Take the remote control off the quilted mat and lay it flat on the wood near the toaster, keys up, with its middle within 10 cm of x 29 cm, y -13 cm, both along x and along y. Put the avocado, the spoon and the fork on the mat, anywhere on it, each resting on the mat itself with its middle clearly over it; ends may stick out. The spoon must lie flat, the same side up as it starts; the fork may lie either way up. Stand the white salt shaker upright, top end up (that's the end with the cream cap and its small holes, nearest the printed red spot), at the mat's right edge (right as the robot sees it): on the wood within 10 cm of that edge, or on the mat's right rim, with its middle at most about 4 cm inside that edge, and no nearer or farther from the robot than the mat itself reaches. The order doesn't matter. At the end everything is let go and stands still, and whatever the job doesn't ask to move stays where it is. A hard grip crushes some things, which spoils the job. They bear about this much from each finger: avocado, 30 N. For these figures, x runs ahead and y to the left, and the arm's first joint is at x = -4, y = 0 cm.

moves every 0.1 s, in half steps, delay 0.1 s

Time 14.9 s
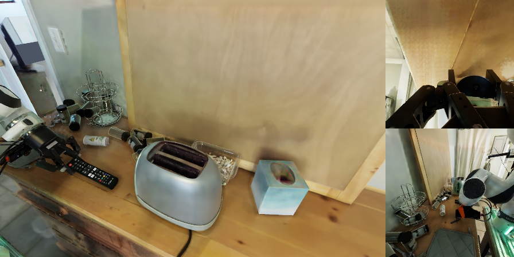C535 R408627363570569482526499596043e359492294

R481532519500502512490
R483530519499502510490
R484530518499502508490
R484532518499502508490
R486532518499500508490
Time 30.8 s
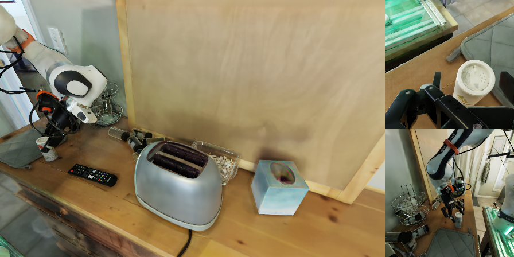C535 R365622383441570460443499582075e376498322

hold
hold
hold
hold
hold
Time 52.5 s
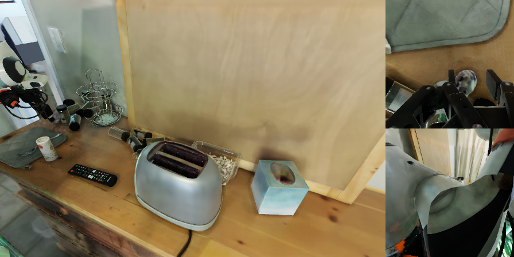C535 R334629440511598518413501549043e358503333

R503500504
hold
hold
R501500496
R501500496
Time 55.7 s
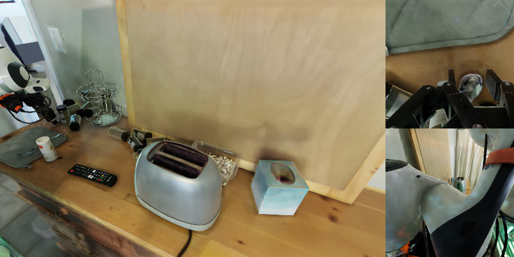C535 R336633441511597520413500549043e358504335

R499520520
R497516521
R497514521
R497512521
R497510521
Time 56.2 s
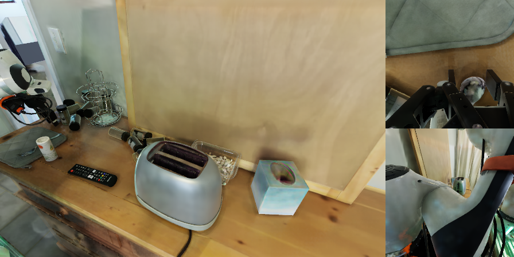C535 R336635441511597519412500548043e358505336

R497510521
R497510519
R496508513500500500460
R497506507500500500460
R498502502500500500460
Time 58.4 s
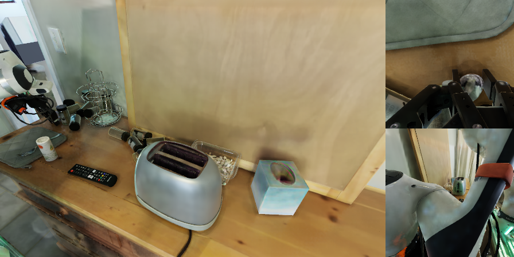C535 R336636444511597520413500549033e358506339

R501500496
R501500496
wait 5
R497492494496500501490
R495484491492500503490
R489480479489500506490
R482474470487500508490
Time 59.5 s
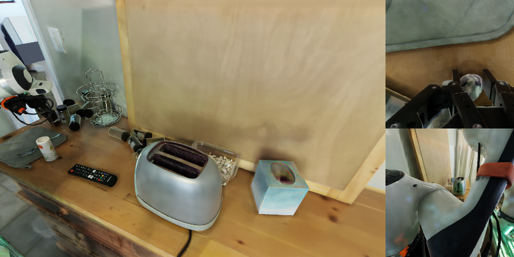C535 R336636443511597519413500549033e358506338

R474472461489498508490
R471474454491496507490
R468474448491496507490
R468476444493496505490
R464474434495494505490
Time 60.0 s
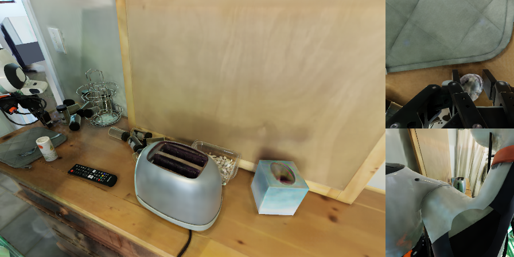C535 R332635436509598515413501550033e358504335

R461472427497494505490
R456472420497496505490
R453470416499496504490
R453472414
R453474410505498503490
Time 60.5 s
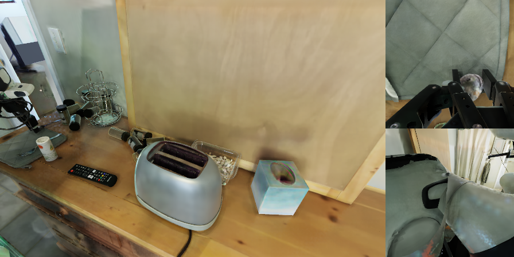C535 R326633423509599512412502547033e357500327

R464476434
R464478434508498503490
R466480434508498501490
R467482442510498501490
R470484446510498501490
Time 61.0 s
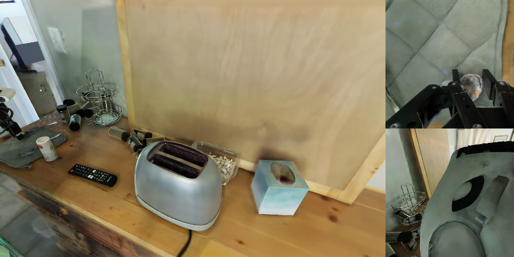C535 R319632407509599513411502545033e356496316

R473486453510498499490
R478486463510498499490
R480488473510496499490
R481490481508496501490
R482492488508498501490
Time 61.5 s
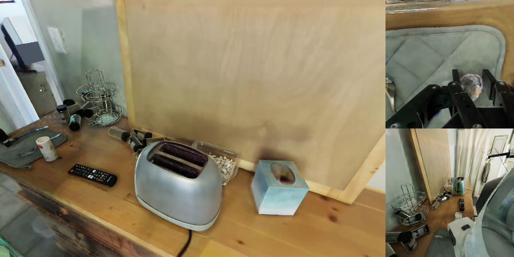C535 R316633397510598516410502544033e355494309

R483492492508498501490
R483492496508498501490
R483492496506498501490
R484490502506498501490
R485492506506498501490
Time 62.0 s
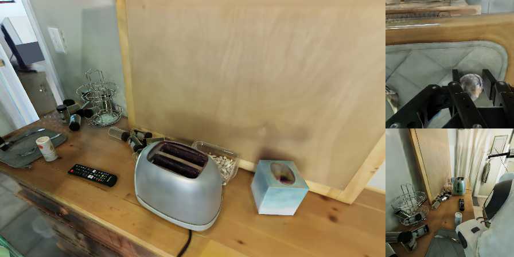C535 R315634393511598518410502544033e355494308

R485494510506500501490
R485494510
R485492510
R485492510
R485492510
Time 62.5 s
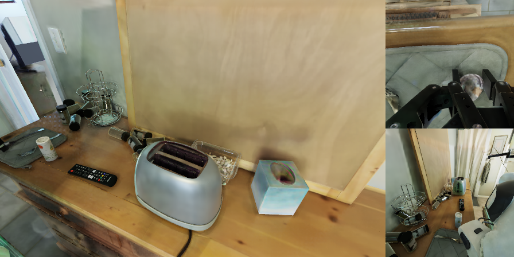C535 R315635393512597520410502544033e355494307

R487494510
R492494511
R496494511
R499494510
R501496508
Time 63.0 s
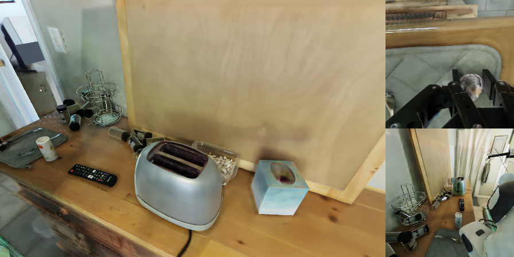C535 R313634393510597521410500544033e355494307

R501498506
hold
hold
hold
hold
R502504498498498500515
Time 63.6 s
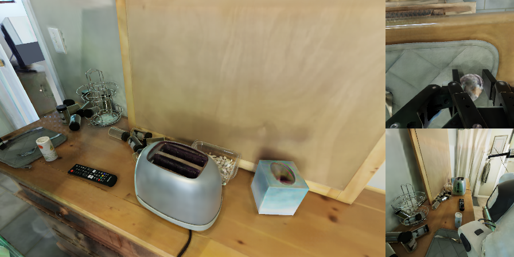C535 R313633394510597521410500544033e355494307

R502502498498498500515
R502502498498498500515
R502502498498498500509
hold
hold
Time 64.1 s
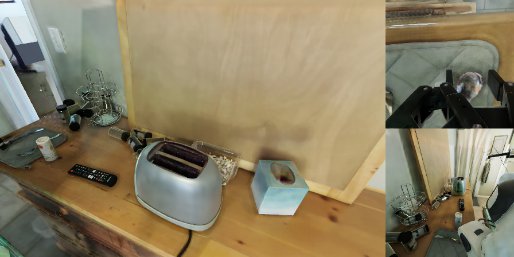C535 R313633394510597521410500544048e355494307

hold
hold
hold
hold
hold
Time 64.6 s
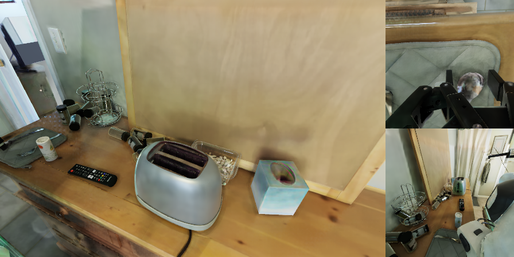C535 R313634394510597521410500543048e355494308

R506490525502516502527
R512478553502530502527
R512478555502530502524
R512472569505534503514
R513472577505538503505
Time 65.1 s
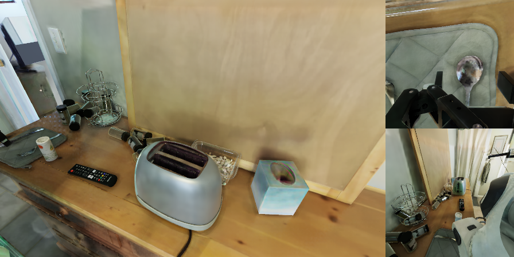C535 R315631398511597521413499550070e355494308

R515472577505540503500
R517474587505546503500
R515478591505550503500
R509486574503542504500
R508492580505542503500
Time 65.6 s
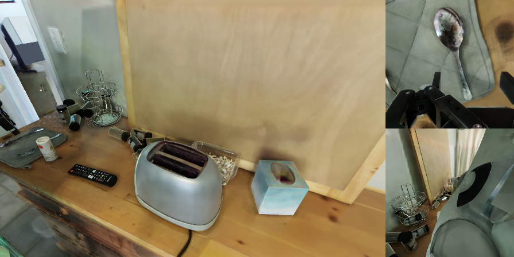C535 R319625413514597520428496570075e356495314

R511494587505548503500
R509496574504540501500
R510496583504542501500
R513496589506546501500
R511496575506540501500
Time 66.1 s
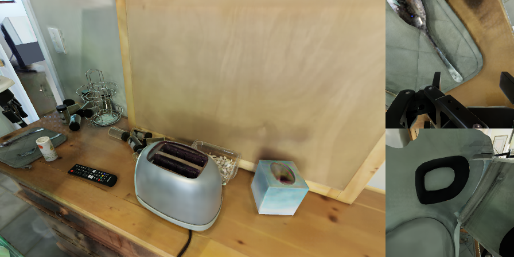C535 R321623425516597518447493584075e356498323

R512494585506542501500
R513494591506546499500
R509494577506540499500
R510492585506542499500
R509490592506546499500
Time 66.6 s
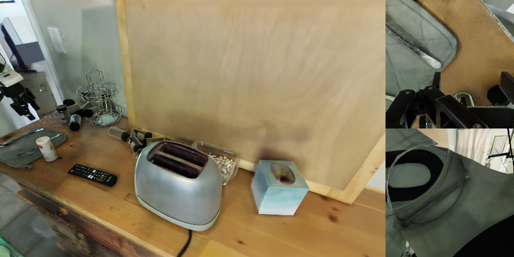C535 R324622438518597516468490594075e355502331

R507490578506540499500
R506486584506542501500
R505486588506546501500
R503486576506540501500
R502486585506544501500
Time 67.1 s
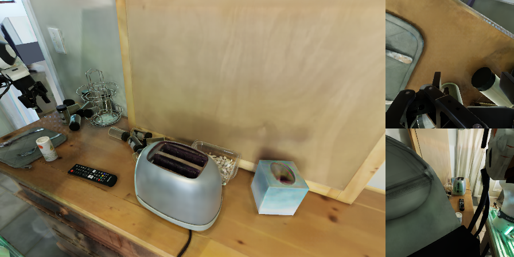C535 R327619451520597514491488599075e354508340

R503488591506548501500
R501492579504542499500
R502496581506542499500
R501500575506542501500
R500502571506542501500
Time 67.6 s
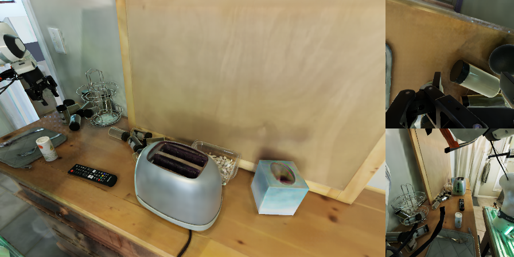C535 R329617462521597511512486598075e353514347

R500502555504532499500
R499502549504528499500
R498502543506526497500
R498500541506524497500
R497500537506524497500
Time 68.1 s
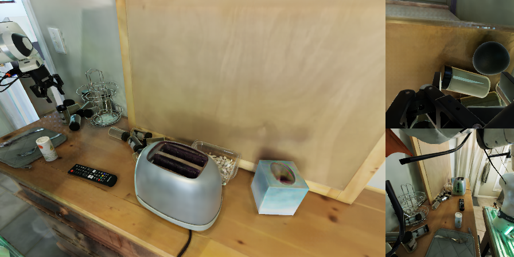C535 R330617470521597508528486595075e351521354

R499500535504522497500
R499500533504522497500
R501500532506522497500
R500500530506520497500
R497500523506514497500
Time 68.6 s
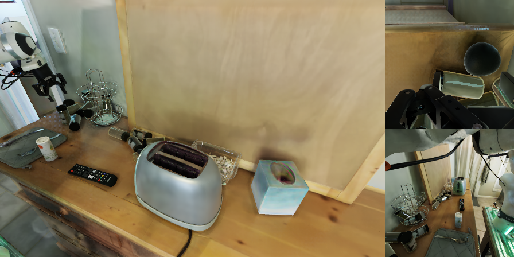C535 R330618475522597507538485591075e350526357

R496498517504512497500
R498496512504510497500
R497496510504510497500
R499496508504508497500
R499498506504506497500
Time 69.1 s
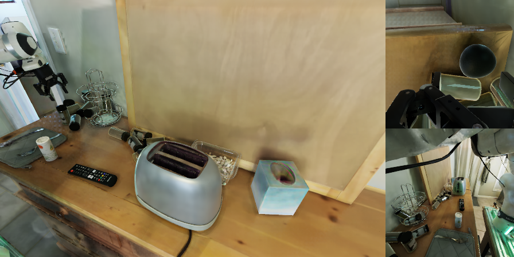C535 R330618476522597507540484590075e350528359

R499500504
hold
hold
hold
hold
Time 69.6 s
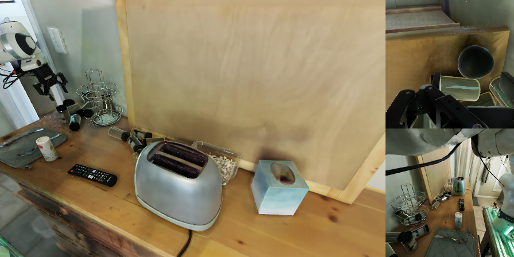C535 R330618477523597508543483589075e349529359

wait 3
R505506507
R508512513
R511516519
R511518521
R509518521
R509516521
R509514521
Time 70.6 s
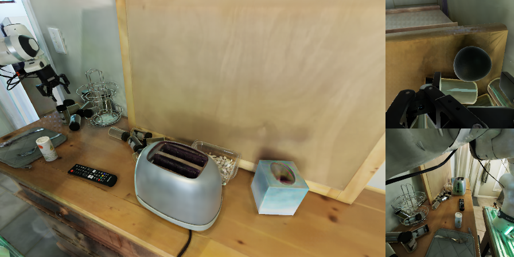C535 R331620479523597508544482588075e349531361

R509512519
R506508515
R506504511
R503502508
R503500506
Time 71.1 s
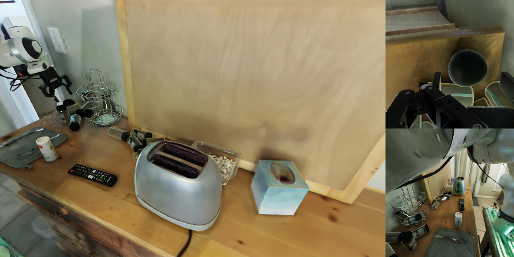C535 R332622482523597508544482588075e349534362

R505500503
hold
hold
hold
hold
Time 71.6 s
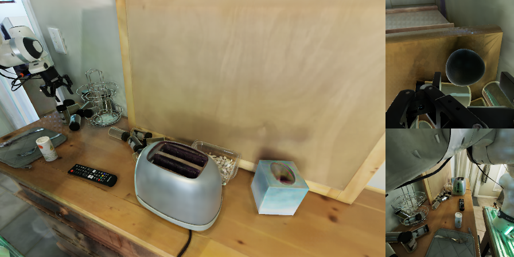C535 R333622482523597508543482589075e349534363

R496500499
R496500499
R496500499
R496500499
R496500499
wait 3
R504518499
R508532501
R508542503
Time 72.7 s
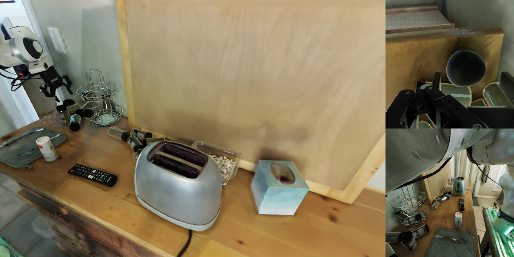C535 R332623482523597508542483589075e349535363

R509538505
R505534507
R505528507
R503524508
R505522507502500502500
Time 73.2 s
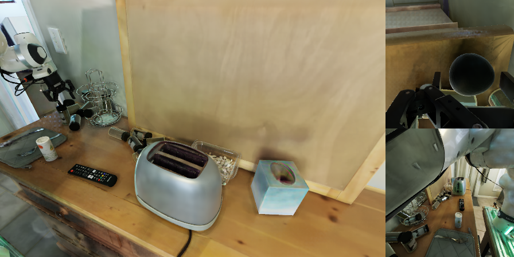C535 R334629482523597506543484589075e349537364

R505522507
R505520509
R503520510
R501514510504500501485
R499508510504500501485
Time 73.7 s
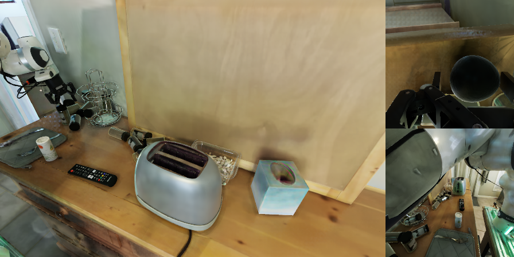C535 R335633482523597505543485589074e349538365

R499504510504500501487
R499502510
R499502510
R499502510
R499502510
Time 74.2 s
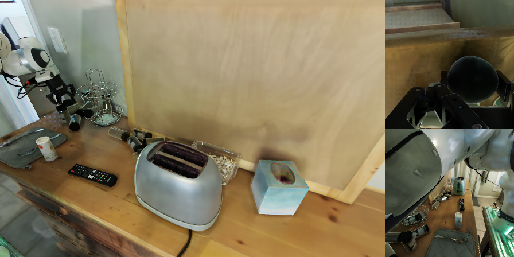C535 R335633482523597505543485589060e350539365

R501502508
R503502506
R505502503
R504502501
R504502499
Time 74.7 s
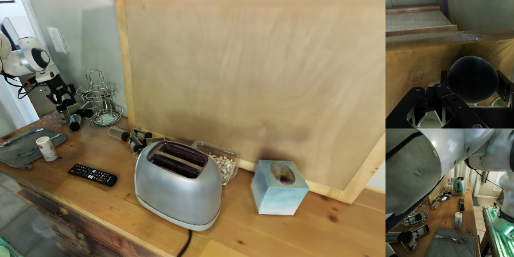C535 R334633483522597507543484589060e349539365

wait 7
R476472475
R453442452
R447428427
R450416406
R464416390
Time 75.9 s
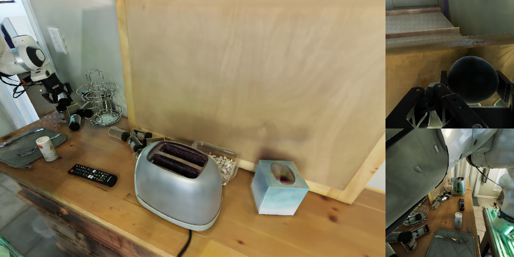C535 R331631481522597508542483589060e348537364

R482426379
R493440372
R497450367
R502462362
R504472362
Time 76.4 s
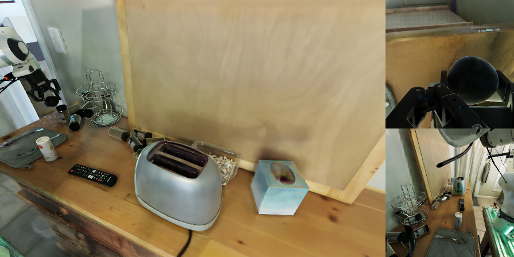C535 R326622467522597507542484589060e348521353

R508478361
R506478390
R511482393
R513486393
R518492386
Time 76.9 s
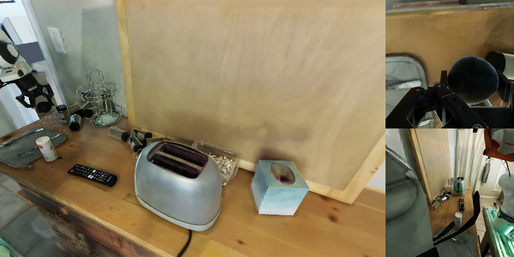C535 R328621449522597506543485589060e351509341

R527496383
R536500384
R544500386
R534494414
R533496422
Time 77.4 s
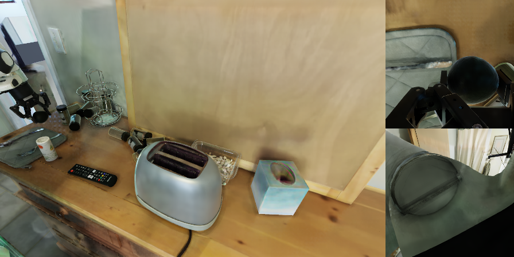C535 R334625432521598505544486589060e354502330

R528498431
R527502435
R524502442503498495500
R521498450503498495500
R518492459505498495500
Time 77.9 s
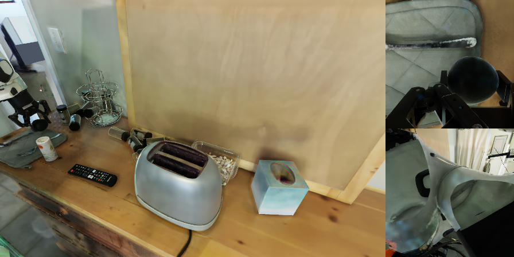C535 R338629421520598504544487589060e356499324

R514488470505498495500
R510488474505498495500
R507492479505498495500
R507496481503498495500
R506498483503498495500
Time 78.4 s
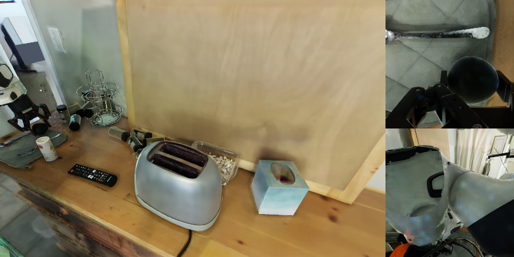C535 R340631417520598505544486589060e357498322

R506496487503498495500
R505494491505498495500
R503490493505498495500
R503488493503498495500
R503488493503498495500
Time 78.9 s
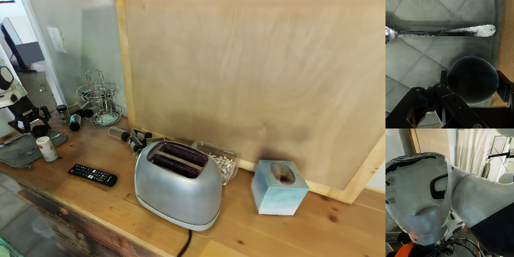C535 R340632416520598505544486589060e357498322

R503488493503498495500
R503488493503498495500
R503490492
R499490492
R497490494
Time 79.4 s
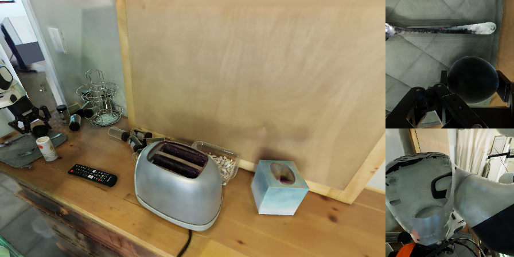C535 R341632416522597506543485589060e357497321

R496492499
R498496500
hold
hold
hold
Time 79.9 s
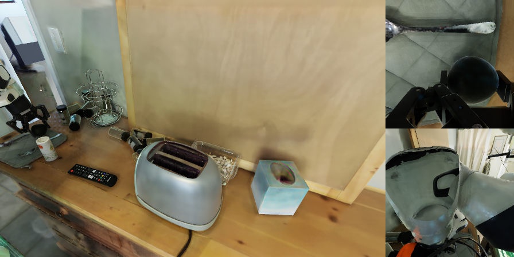C535 R341630416522597507543484589060e358497320

hold
hold
R500502500498500500515
R500502500498500500515
R500502500498500500513
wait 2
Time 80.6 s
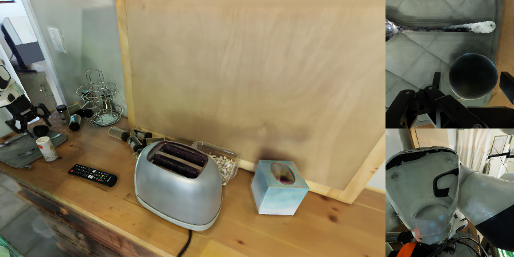C535 R341630416522597507543484589075e358497320

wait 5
R496502503
R490466499
R481430497
R479396495
R481372493
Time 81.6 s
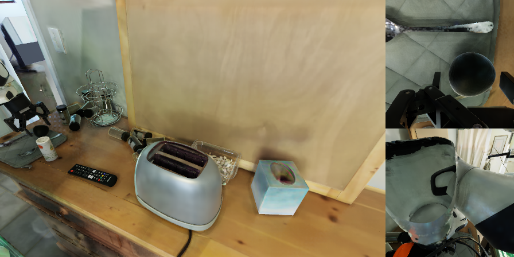C535 R340627416522597506543485589075e358496318

R488362490
R494362487
R498404488
R498444488
R499480490
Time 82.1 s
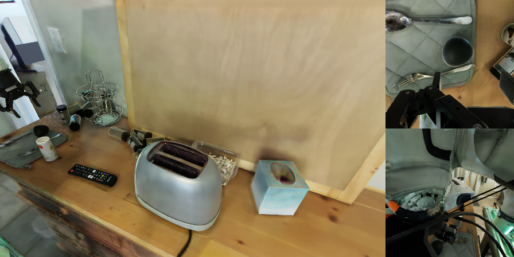C535 R338606416523597506544484589075e360493308

R499498490
R497502492
R497502492
R497502494
R499502494
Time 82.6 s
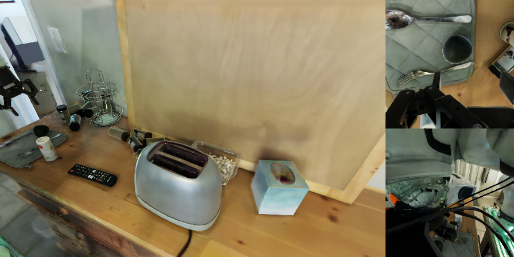C535 R338603415522597506543484589075e360493306

R499502494
R499500496
hold
hold
hold
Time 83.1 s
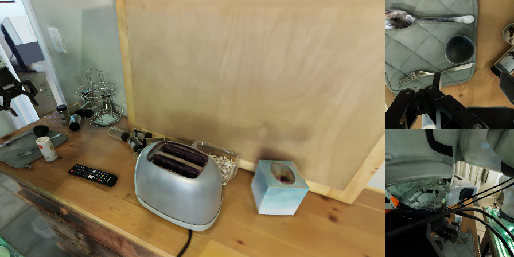C535 R338604415522597506543485589075e360493306

hold
hold
hold
hold
hold
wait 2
